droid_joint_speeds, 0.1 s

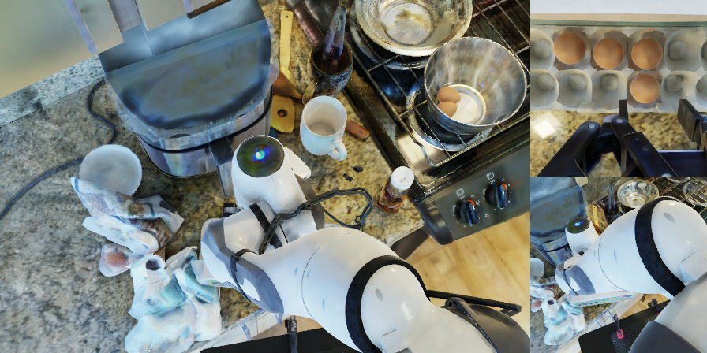R joints 7 -5 10 -153 2 146 28, 385 122 79, -4 0 -100, 23 97 0, 50. Camera 78 173 1284, 32 -6 -95, -18 -98 0

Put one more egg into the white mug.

[0.02, 0.00, -0.02, -0.02, 0.02, 0.04, -0.02, 0.43]
